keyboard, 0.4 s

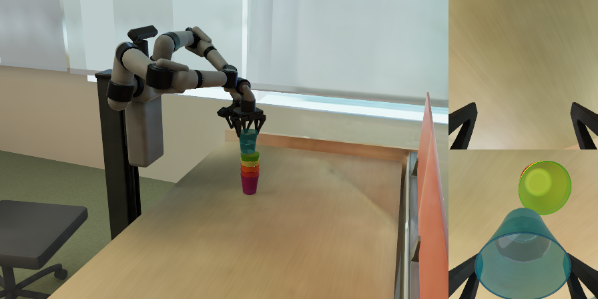R 91 588 1797, 1 100 0, 91 -1 41, 76. L 64 654 2062, 0 100 0, -65 0 76, 89. Camera 863, 0 34 94, 100 0 0

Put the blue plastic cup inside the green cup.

R> d11 f13 w39 x12
